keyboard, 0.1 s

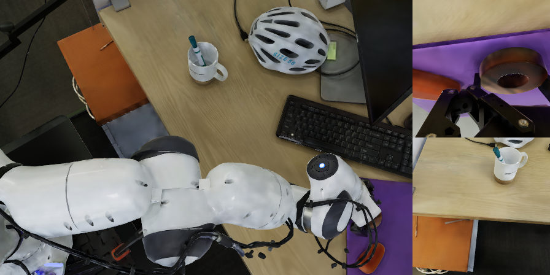R 445 1146 229, 56 81 -15, 27 -1 96, 75. Camera 1167, 0 93 37, 100 0 0

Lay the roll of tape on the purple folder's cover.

> x40
